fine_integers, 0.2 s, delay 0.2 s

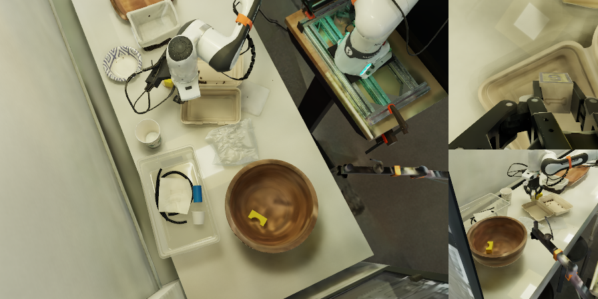R 632 -156 87, 2 -4 -100, -85 -52 0, 30. Camera 768 360 1296, -12 -22 -97, -87 48 0
63240,-15647,8693,27220,-15254,587,3003

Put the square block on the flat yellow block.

63950,-24166,12766,28346,-13403,-28,0
